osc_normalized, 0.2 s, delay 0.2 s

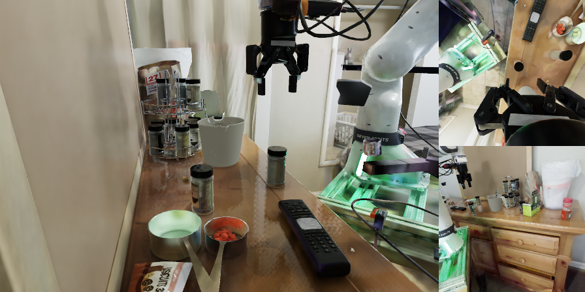R 347 -157 219, -1 2 -100, 85 -53 -2, 75. Camera 946 125 291, -77 -57 -29, -59 81 -1

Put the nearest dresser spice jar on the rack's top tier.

[0.013, 0.013, -0.091, 0.000, 0.000, 0.000, -0.73]
